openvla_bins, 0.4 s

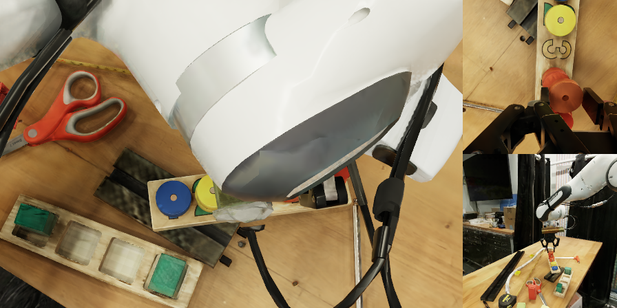R 62 7 601, -9 34 94, -17 -93 32, 35. Camera 677, 0 -27 -96

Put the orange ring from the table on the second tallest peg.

127 132 137 128 127 128 72
